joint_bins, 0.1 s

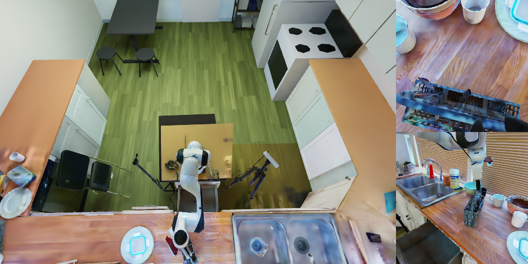R joints -6 6 -5 -95 -5 110 94, 622 -139 263, 11 -7 -99, -85 -52 -5, 24. Camera 576 -22 1701, -48 3 -88, 7 100 0

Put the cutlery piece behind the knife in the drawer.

128 129 128 129 129 129 130 76
